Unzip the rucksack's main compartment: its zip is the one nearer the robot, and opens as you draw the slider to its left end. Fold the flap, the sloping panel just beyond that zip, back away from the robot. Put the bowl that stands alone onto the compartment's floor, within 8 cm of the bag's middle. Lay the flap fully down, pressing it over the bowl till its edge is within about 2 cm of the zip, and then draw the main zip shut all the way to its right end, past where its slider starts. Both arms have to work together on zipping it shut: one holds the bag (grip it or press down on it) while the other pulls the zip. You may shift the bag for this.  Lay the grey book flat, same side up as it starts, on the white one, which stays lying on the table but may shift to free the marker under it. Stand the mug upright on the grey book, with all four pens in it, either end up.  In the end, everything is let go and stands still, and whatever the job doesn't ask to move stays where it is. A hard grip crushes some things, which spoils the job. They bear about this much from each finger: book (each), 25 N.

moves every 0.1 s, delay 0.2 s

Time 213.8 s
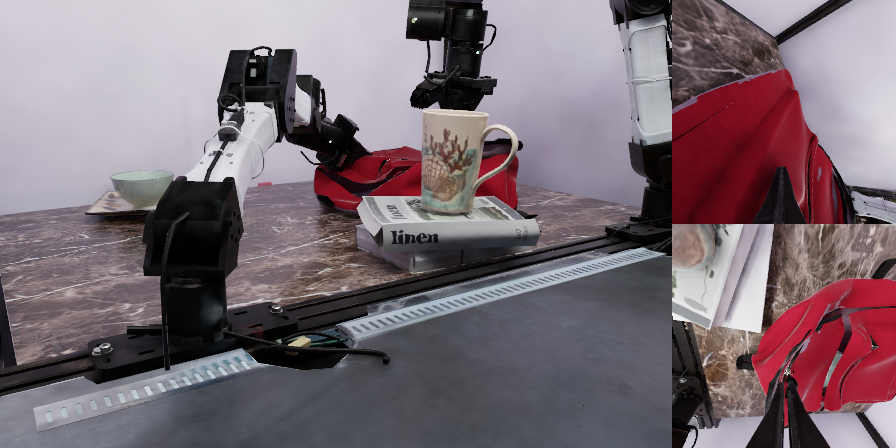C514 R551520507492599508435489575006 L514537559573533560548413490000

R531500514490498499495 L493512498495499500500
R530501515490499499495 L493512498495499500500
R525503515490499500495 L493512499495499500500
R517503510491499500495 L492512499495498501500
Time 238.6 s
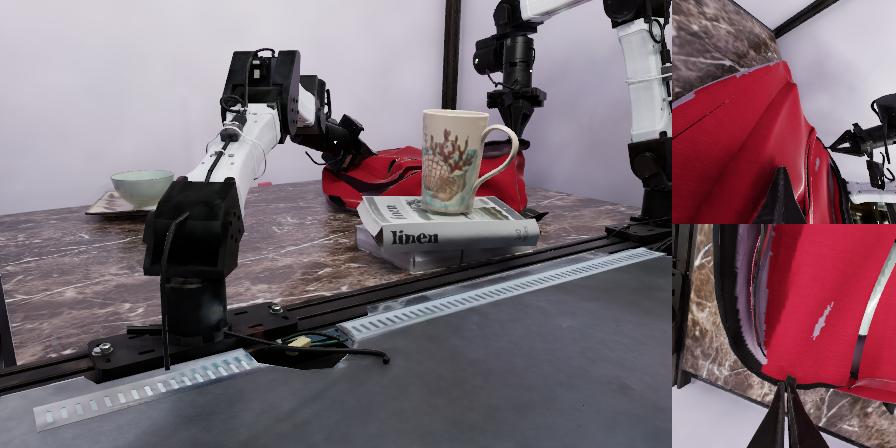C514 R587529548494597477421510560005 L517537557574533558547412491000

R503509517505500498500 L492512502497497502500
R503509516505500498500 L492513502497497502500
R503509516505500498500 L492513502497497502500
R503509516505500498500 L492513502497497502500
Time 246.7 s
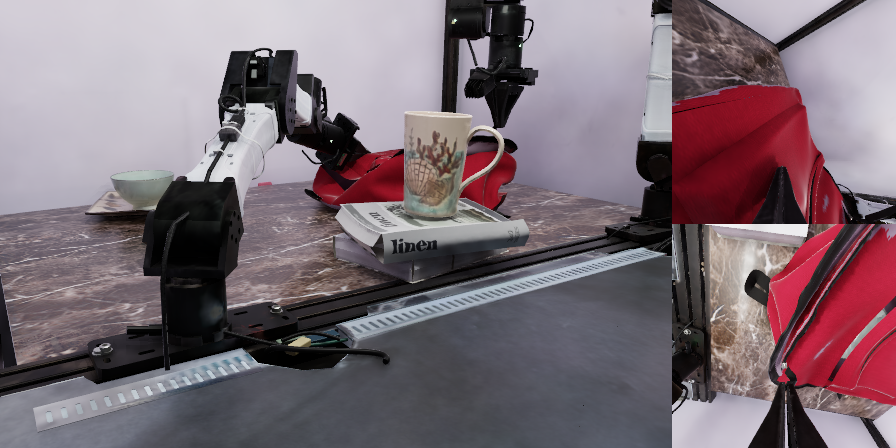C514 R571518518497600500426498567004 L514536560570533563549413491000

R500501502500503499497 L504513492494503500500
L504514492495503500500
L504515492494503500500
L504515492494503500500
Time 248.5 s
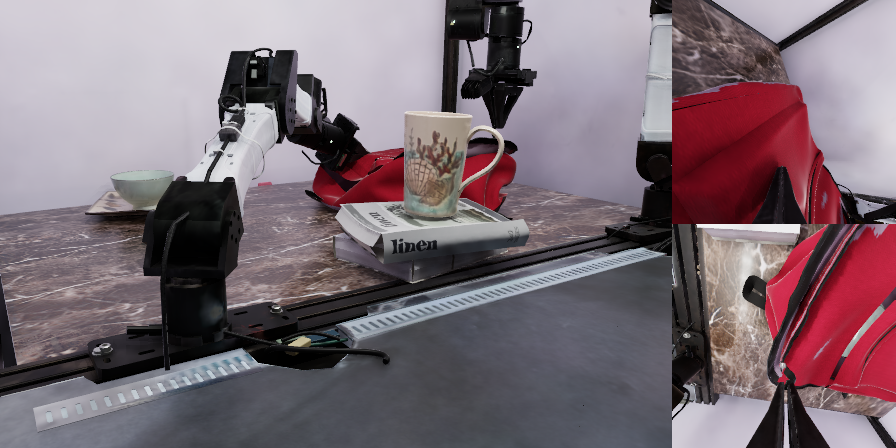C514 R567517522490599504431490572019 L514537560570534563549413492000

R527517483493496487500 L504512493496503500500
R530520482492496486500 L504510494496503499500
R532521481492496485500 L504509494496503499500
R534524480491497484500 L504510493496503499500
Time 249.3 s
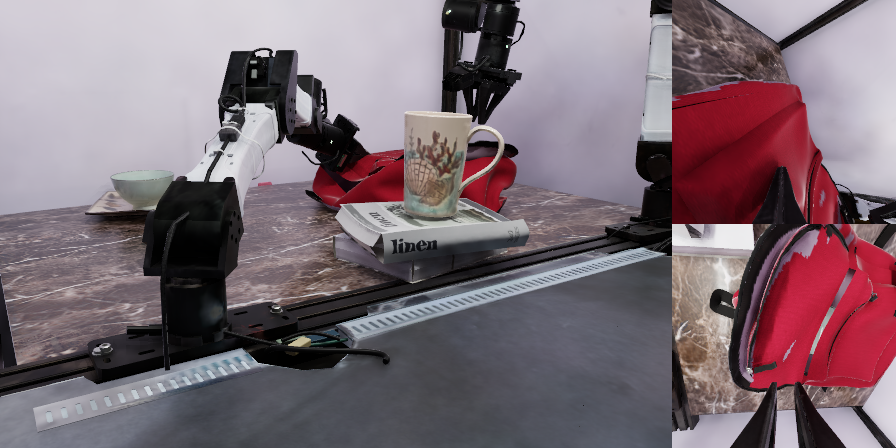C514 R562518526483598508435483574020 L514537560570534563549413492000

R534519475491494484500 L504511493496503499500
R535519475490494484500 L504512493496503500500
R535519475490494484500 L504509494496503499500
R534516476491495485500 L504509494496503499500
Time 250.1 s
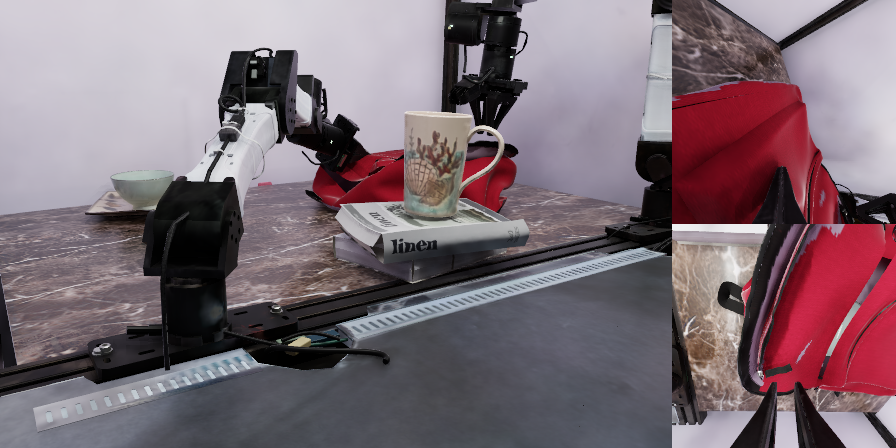C514 R567522523490599503433491574020 L514537560570534563549413492000

R510501492497499495500 L504510493496503499500
R507501495498499497500 L504511493496503499500
R503501497 L504512493496503500500
L504509494496503499500
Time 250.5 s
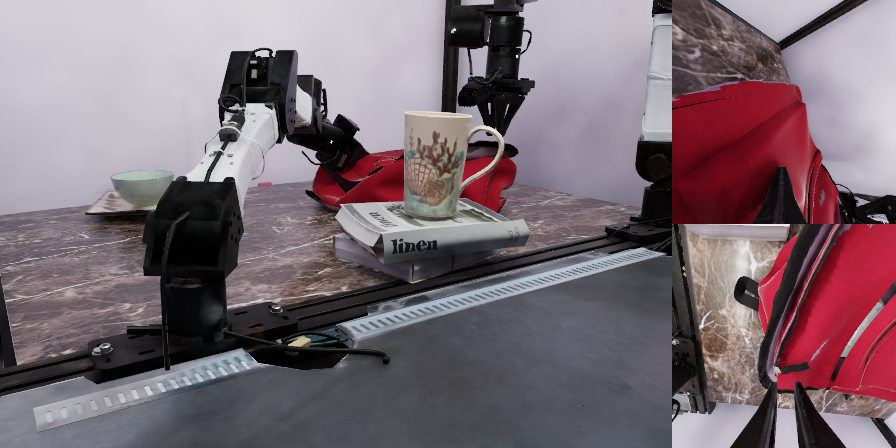C514 R571523521495600500432497573020 L514537560570534563549413492000

L504509494496503499500
L504511493496503499500
L504512493496503500500
L504512493496503500500
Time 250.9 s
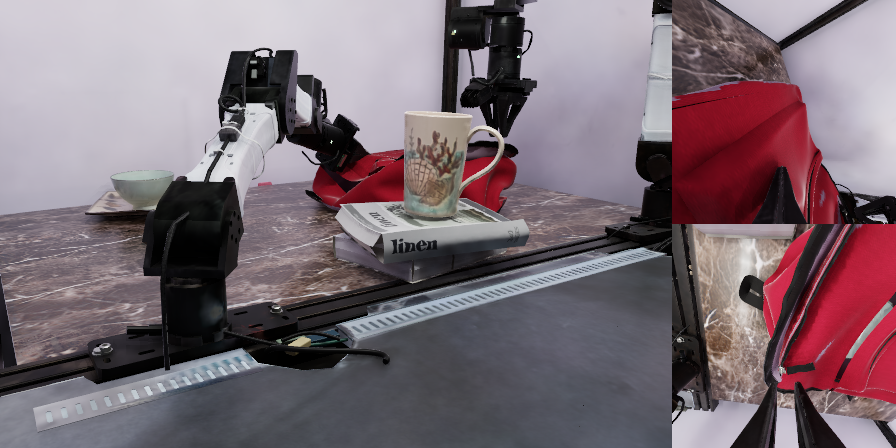C514 R571523520496600499431498572020 L514537560570534563549413492000

L504509494496503499500
L504510493496503499500
L504511493496503499500
L504512493496503500500
L504509494496503499500
R498496502500508501500 L504511494496503499500
R498492503499516502500 L504514493496503499500
R497489504499523502500 L504515493496503500500
R495486505499527504500 L504514494496503499500
R495486507499530504508 L504513494496503499500
R496488507499531504508 L504513494496503499500
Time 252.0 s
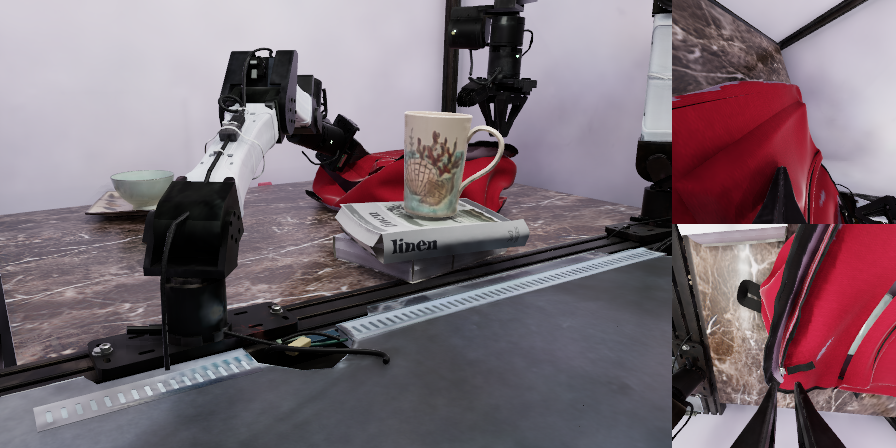C514 R571522520495600499441498581020 L514537560570534563549413492000

R496491506499532504506 L504514493496503499500
R496493507499533504500 L504514493496503499500
R495494508500533505500 L504513494496503499500
R495496508500533504500 L504513494496503499500
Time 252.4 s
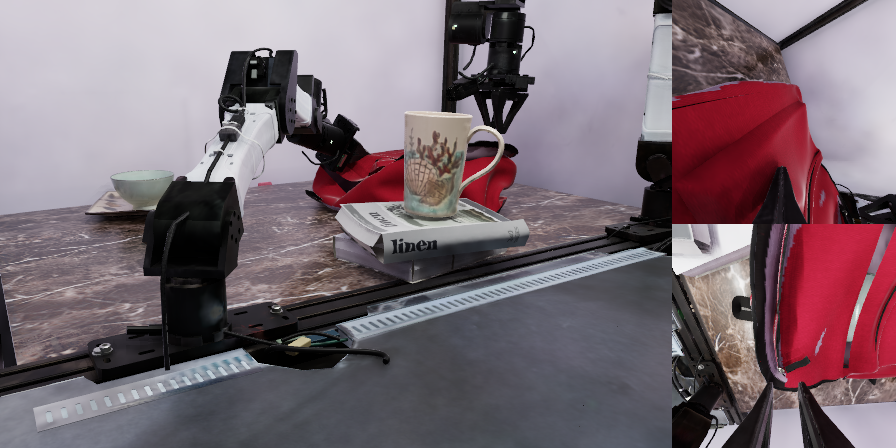C514 R570521520493600499464498593028 L514537560570534563549413492000

R494498509500533505500 L504513494496503499500
R494501510500533504500 L504513494496503499500
R494502510500533504500 L504514494496503500500
R494502510501533504500 L504514494496503500500
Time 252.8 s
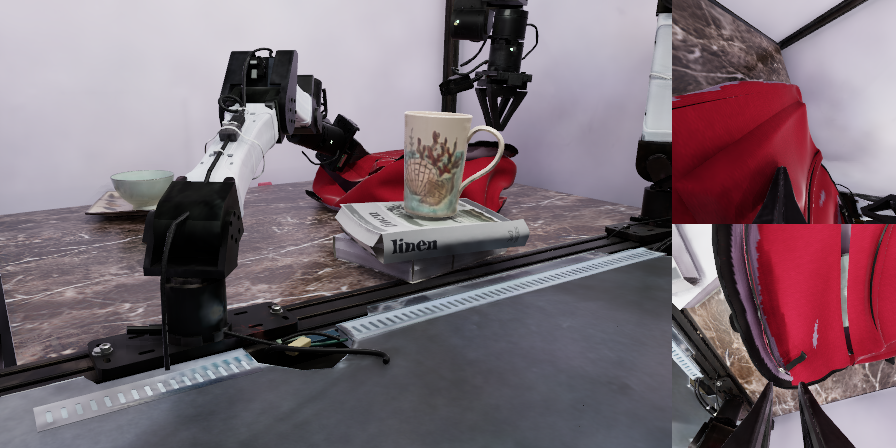C514 R569520520491600501490498599028 L514537560570534563549413492000

R494502510501533505500 L504515493496503500500
R494503510502533505500 L504515493496503500500
R495504511503532505500 L504515493496503500500
R495506512504531504500 L504513494496503499500
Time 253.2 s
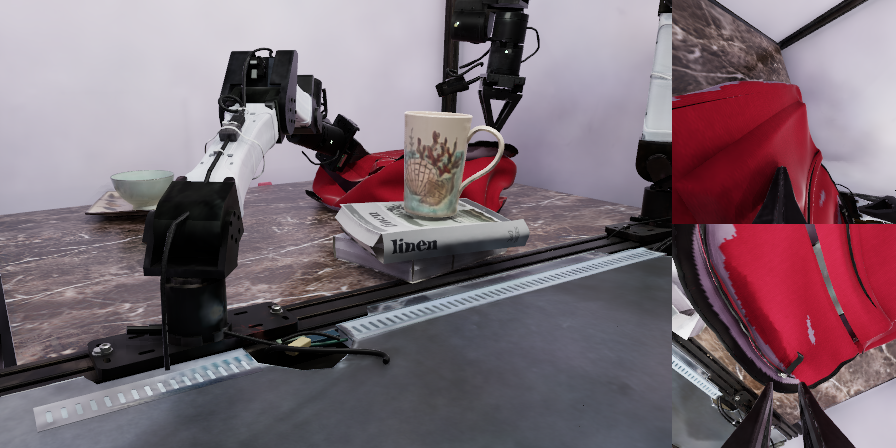C514 R568521520489599502518500598028 L514537560570534563549413492000

R495506511504525503500 L504513494496503499500
R494506511504524503500 L504513494496503499500
R494507510505524504500 L504513494496503499500
R495506510505522504500 L504514494496503500500
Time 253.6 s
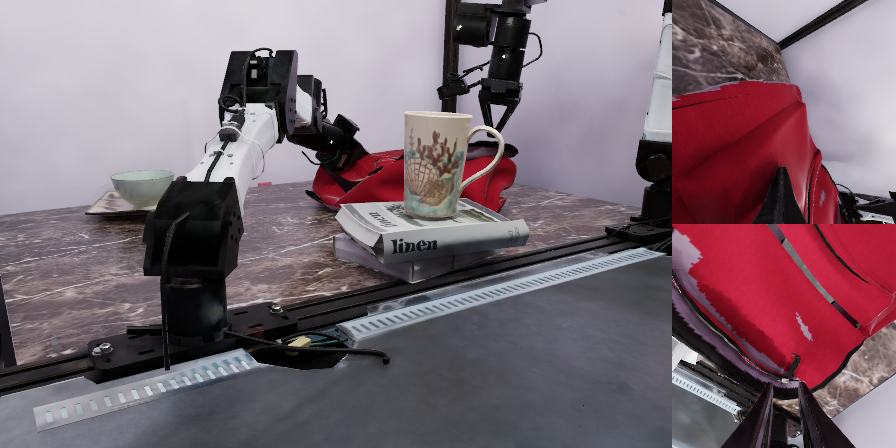C514 R568524520488599505543501590028 L514537560570534563549413492000

R495503509505516503500 L504514493496503500500
R494499510505510503500 L504515493496503500500
R494498510505506502500 L504515493496503500500
R495498509504505502500 L504513494496503499500
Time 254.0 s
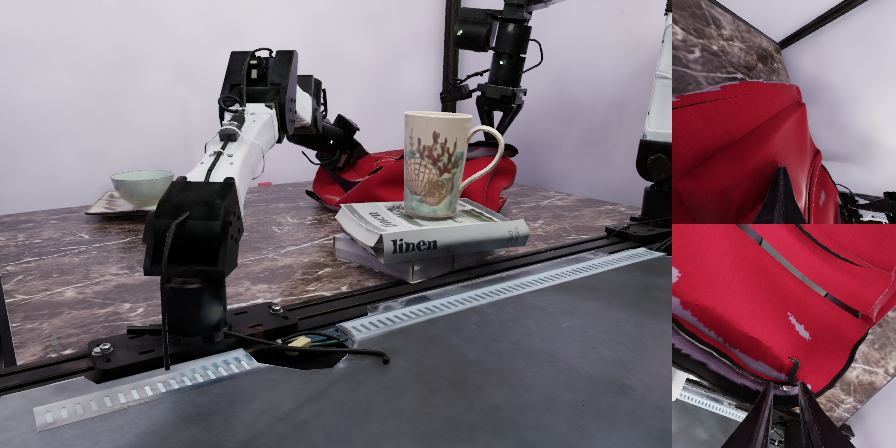C514 R567525521487599507554501584028 L514537560570534563549413492000

R496499509504504501500 L504513494496503499500
R497499507504503501500 L504512494496503499500
R498499506503501501500 L504513494496503499500
R498499503 L504514493496503500500
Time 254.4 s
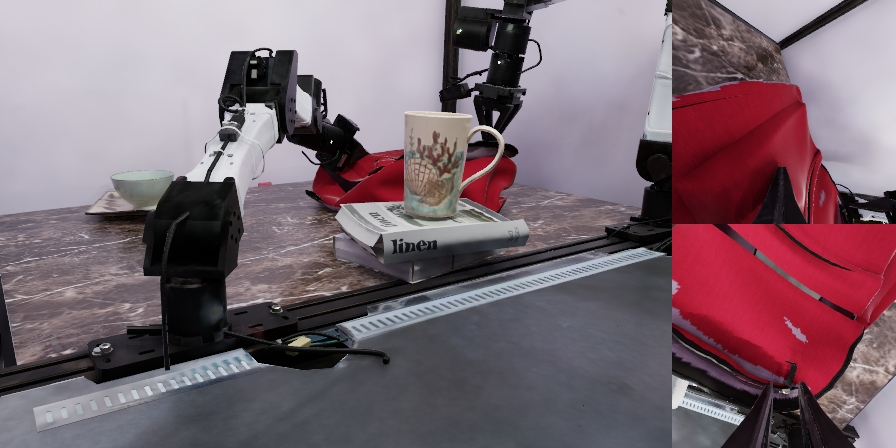C514 R567525522487599510556499583028 L514537560570534563549413492000

L504515493496503500500
L504514493496503499500
L504512494496503499500
L504513494496503499500
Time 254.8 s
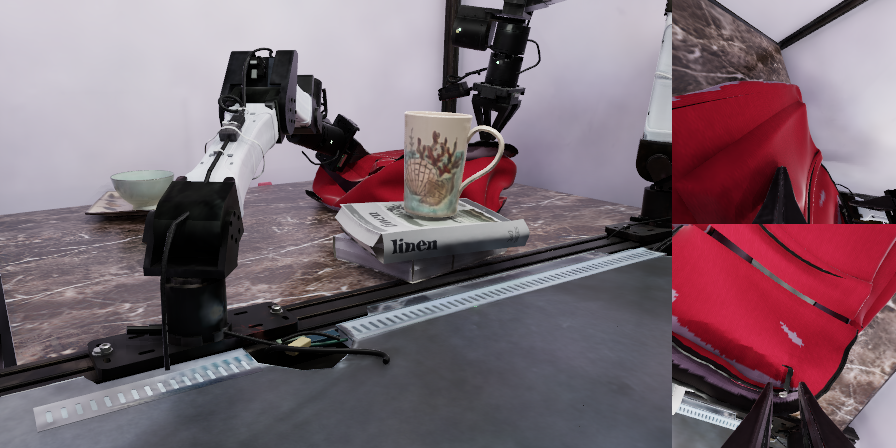C514 R566525523486598512557498582028 L514537560570534563549413492000

L504513494496503499500
L504514493496503500500
L504514494496503500500
R499503500 L504513494496503499500
R498507501 L504513494496503499500
R497510502499498500500 L504515493496503500500
R497513502 L504515493496503500500
R498513501 L504514494496503500500
R497514502499497499500 L504513494496503499500
R497515502499497498500 L504513494496503499500
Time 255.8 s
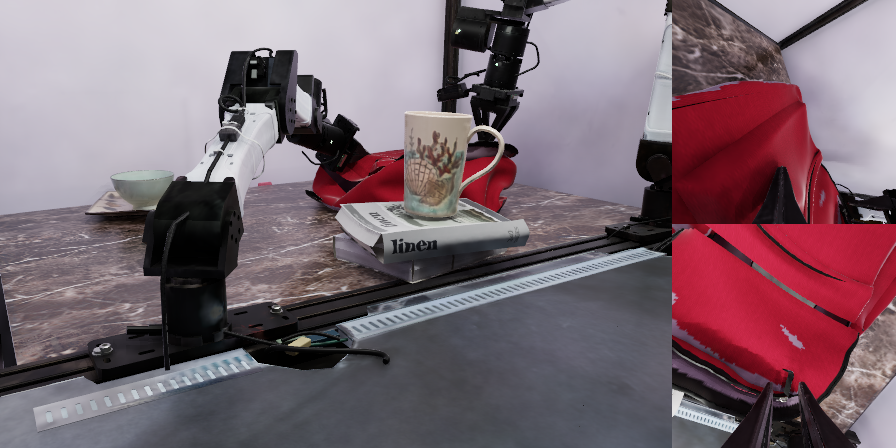C514 R565526523485598512557498582028 L514537560570534563549413492000

R497515502499497498500 L504515493496503500500
R499513501498497498500 L504514493496503500500
R500511501498498498500 L504514494496503500500
R500509500498498498500 L504513494496503499500
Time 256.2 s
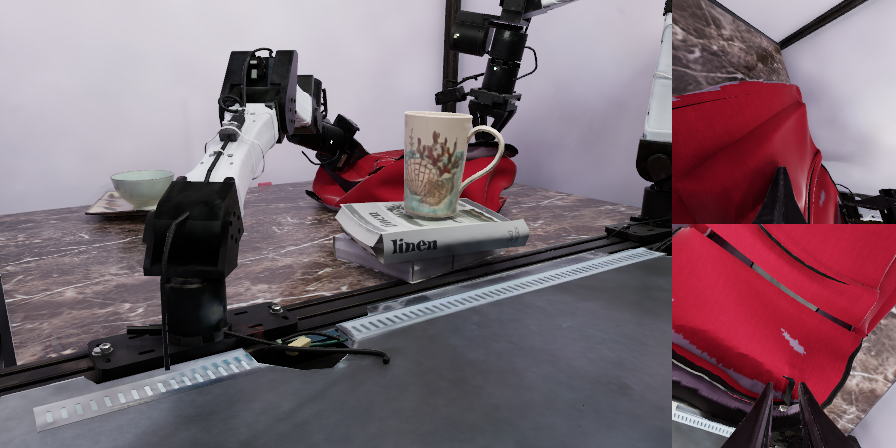C514 R565528524485598513555498583028 L514537560570534563549413492000

R501509500498499498500 L504513494496503499500
R501509500498499498495 L504515493496503500500
R501508500498499498495 L504514493496503500500
R501505501499499499491 L504514494496503499500
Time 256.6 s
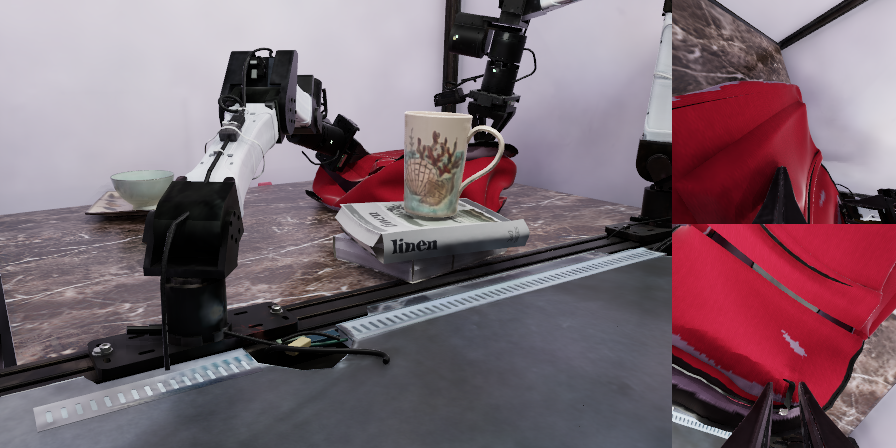C514 R564529524485598512555498584027 L514537560570534563549413492000

R500501500499500500491 L504513494496503499500
R501501500499500500491 L504513494496503499500
R501500500499500500492 L504513494496503500500
R501500500500500500493 L504514494496503500500
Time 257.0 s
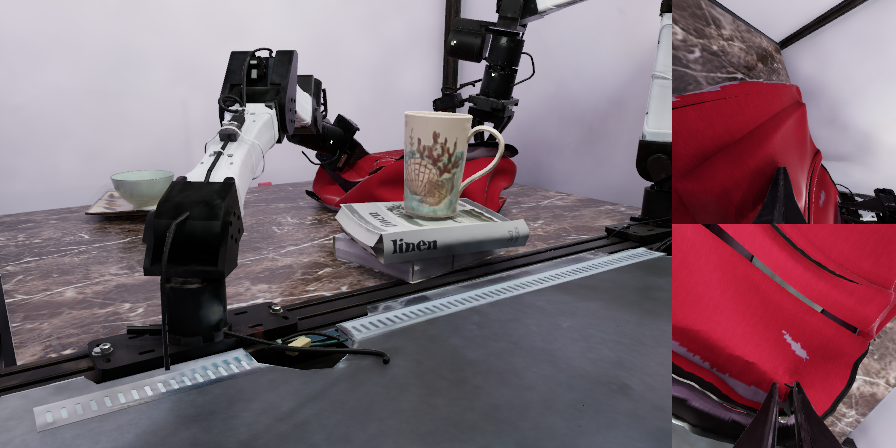C514 R564530524486598511553498585015 L514537560570534563549413492000

R501500500500501500495 L504515493496503500500
R501500500500501499495 L504515493496503500500
R501500501500501499495 L504515493496503500500
R501500501500501499495 L504513494496503499500
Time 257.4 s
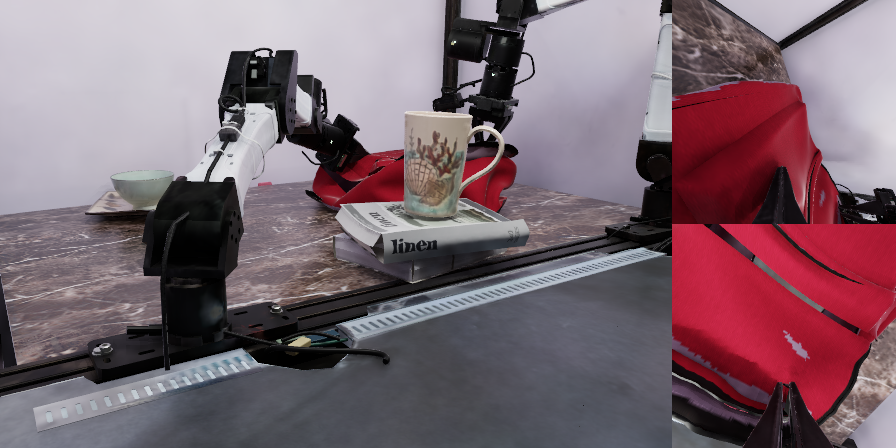C514 R564530523485598511553499585009 L514537560570534563549413492000

R501500500500501499506 L504513494496503499500
L504512494496503499500
L504514494496503500500
L504514493496503500500
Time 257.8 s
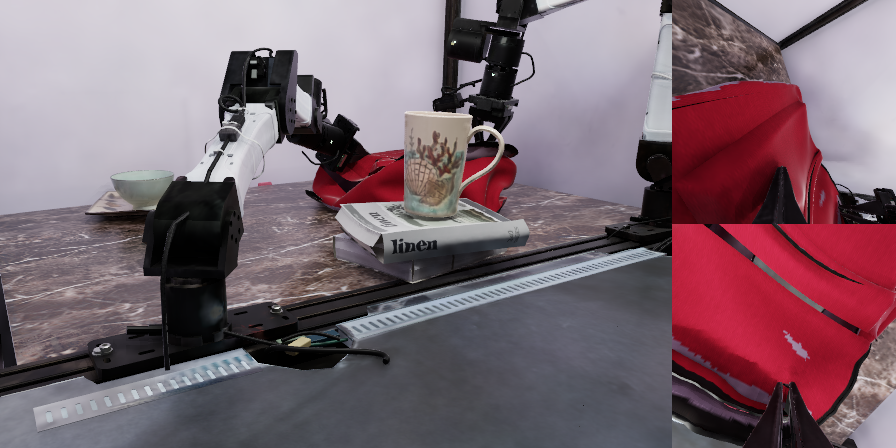C514 R564530523485598511553499585009 L514537560570534563549413492000

L504515493496503500500
L504515493496503500500
L504512494496503499500
L504513494496503499500
L504513494496503499500
L504514493496503500500
L504514493496503500500
L504513494496503499500
L504513494496503499500
L504513494496503499500
L504514493496503500500
L504514494496503500500
R505496496499492498500 L504513494496503499500
R508493492498486497500 L504513494496503499500
R509492491497484497500 L504515493496503500500
R508490491498477496500 L504515493496503500500
R507488491498472496500 L504514494496503500500
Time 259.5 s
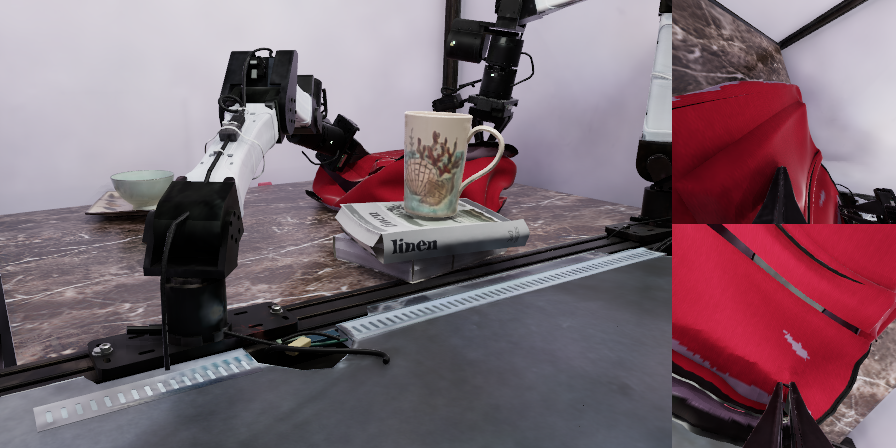C514 R564530523486599510550498587009 L514537560570534563549413492000

R508487491499468496500 L504512494496503499500
R509485491499466496500 L504513494496503499500
R511486492500467497500 L504516493496503500500
R512486493500469496500 L504515493496503500500
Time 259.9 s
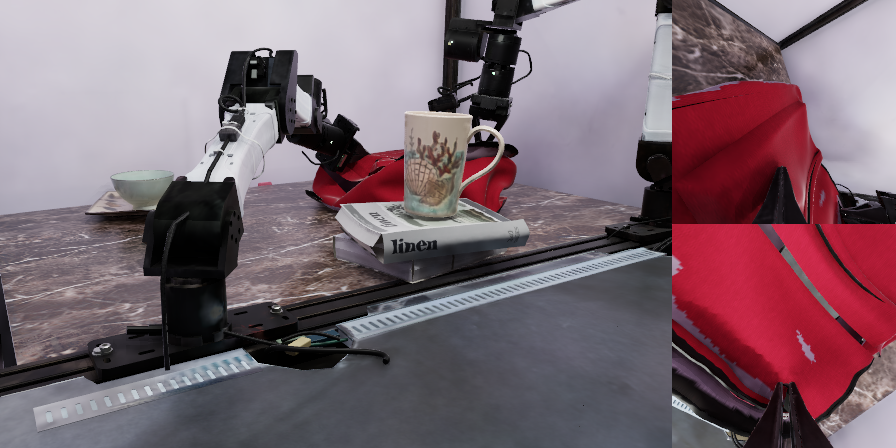C514 R564529522486599505529499596008 L514537560570534563548413492000

R512487494500470496500 L503514494496503500500
R513487494500471496500 L503513494497503500500
R513488494500472496500 L503513494496503500500
R512488495500472497500 L503515494496503500500
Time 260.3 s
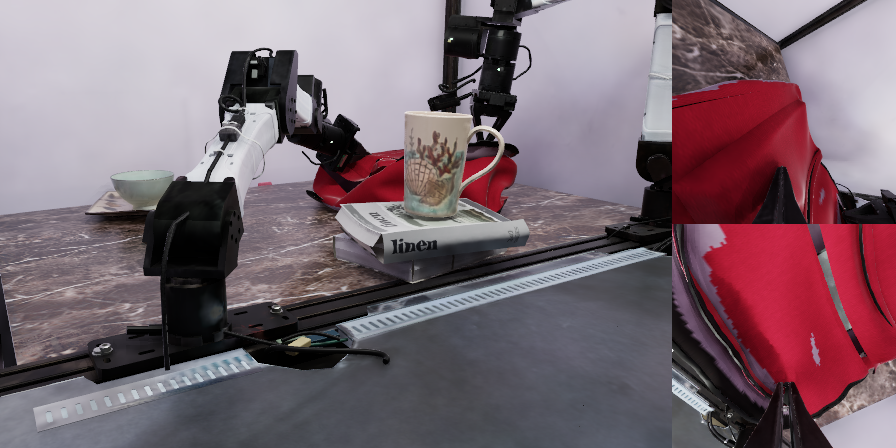C514 R564528520487599502503499600008 L514537560570533563548413492000

R512488497501473497500 L503513494497503500500
R512487499502474498500 L503515494496503500500
R511487500503477498500 L502515494496503500500
R510487501503479498500 L502513495497503500500
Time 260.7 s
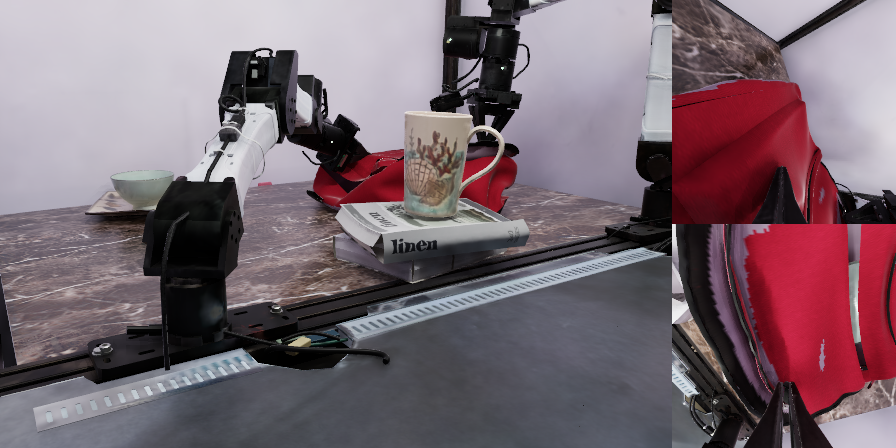C514 R565528519489599498479500598008 L514537560571533562548413492000

R509487501503481499500 L502515494496503500500
R509487502503482499500 L502515494496502500500
R508487501503485500500 L502516494496502500500
R507487500503486500500 L501515495496502500500
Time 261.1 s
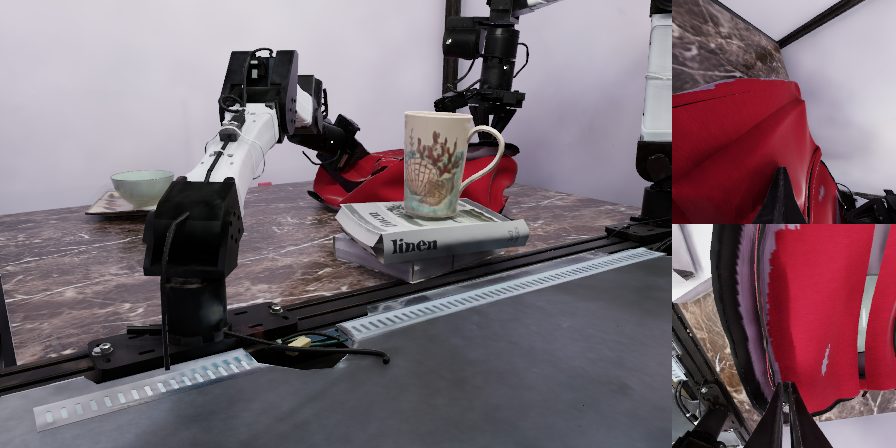C514 R566528520490599497469500595008 L514537560571533562548413492000

R506487499502488500500 L501513495496502500500
R506487498502489500500 L501513495496502500500
R505487498502489500500 L501514495496502500500
R505488497502489500500 L501514495496502500500
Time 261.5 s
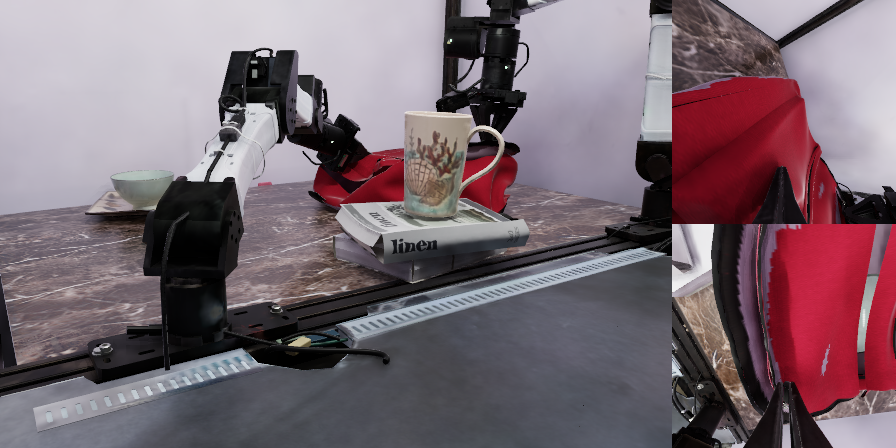C514 R567527520490599497468500595008 L515537560571533562548413492000

R505489497502490500500 L501515495496502500500
R504491497502491501500 L500515495496501500500
R503492497501492501500 L500516496496501501500
R502493496501494501500 L500515497497501501500
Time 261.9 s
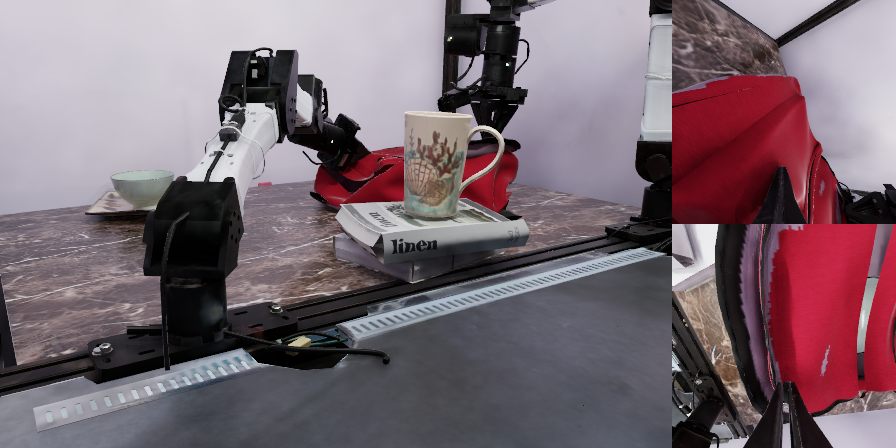C514 R567526521491600498464499593008 L515536559572533561547412491000

R502494497501495501500 L499515497497501501500
R501495497 L499516497496501501500
R500497499500503501500 L499517497496500501500
R500499499500503501500 L499518497496500501500
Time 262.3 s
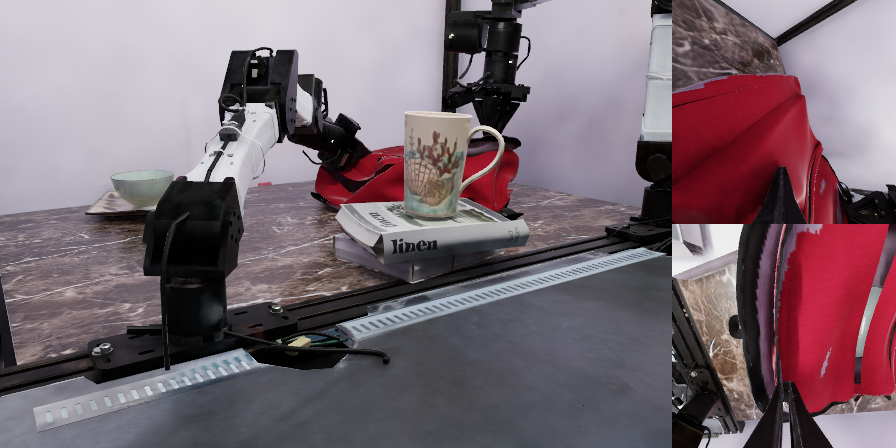C514 R568525520491600499456498590008 L515536559572532561547412491000

R500500499499503500500 L498518497496500501500
R500500500499503500500 L498516498496500501500
R500501500499503500500 L498516498496500501500
R500501500499503500500 L498516498496500501500
